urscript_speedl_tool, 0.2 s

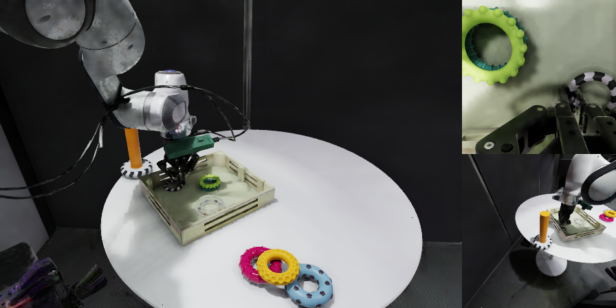R -162 531 780, 0 100 1, -87 0 -49, 11. Camera 548, 0 49 87, 100 1 0

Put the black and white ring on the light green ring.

speedl(in_tool([0.007, -0.006, -0.097, 0.00, 0.00, 0.02]), a=5)
rq_move(255)
